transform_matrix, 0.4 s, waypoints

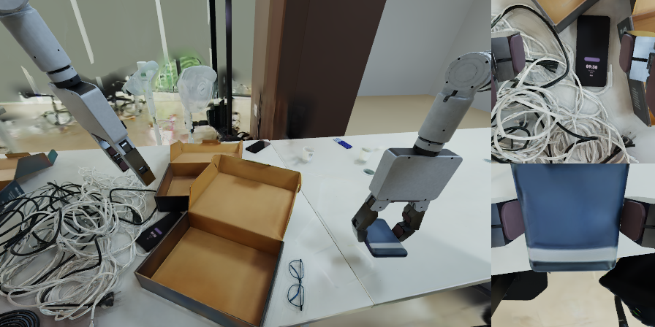R 452 -418 109, 0 0 -100, -3 -100 0, 85. L 584 298 229, 22 -16 -96, -60 -80 -1, 102. Base. Camera 54 -5 609, 84 -4 -54, -2 -100 3
right matrix: 1.000 -0.028 -0.004 0.452 -0.028 -1.000 -0.004 -0.418 -0.004 0.005 -1.000 0.109; gripper: 0.085
left matrix: 0.765 -0.604 0.225 0.584 -0.582 -0.797 -0.160 0.298 0.276 -0.009 -0.961 0.229; gripper: 0.102
base: 0.000 0.000 0.000

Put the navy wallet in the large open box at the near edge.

right matrix: 0.989 -0.145 0.000 0.383 -0.145 -0.989 0.000 -0.302 0.000 0.000 -1.000 0.124; gripper: 0.049
left matrix: 0.764 -0.604 0.225 0.584 -0.583 -0.797 -0.160 0.298 0.276 -0.009 -0.961 0.229
